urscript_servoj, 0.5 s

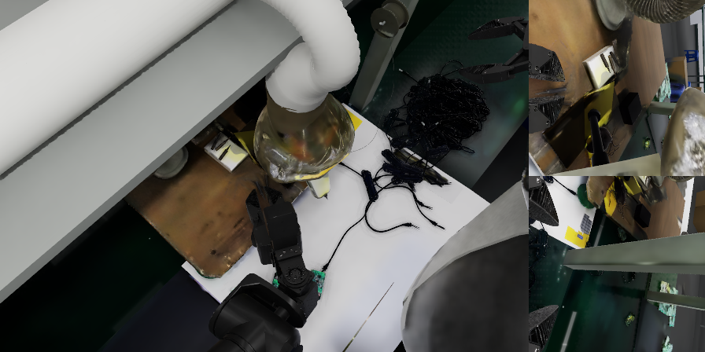R joints 31 -7 -60 -139 -1 43 77, 270 -454 230, 76 28 -59, 35 -94 1, 92. L joints 113 130 56 -122 64 -16 53, 389 28 121, 76 -46 -46, -52 -86 0, 16. Camera 191 226 855, 27 -29 -92, -73 -69 0
servoj([0.5467, -0.1267, -1.0417, -2.4227, -0.0119, 0.7553, 1.3385]) # right
rq_move(0) # right
servoj([1.9732, 2.2747, 0.9698, -2.1328, 1.1142, -0.2786, 0.9278]) # left
rq_move(211) # left

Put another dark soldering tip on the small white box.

servoj([1.9899, 2.2847, 0.9743, -2.1263, 1.1064, -0.2925, 0.9408]) # left
rq_move(208) # left
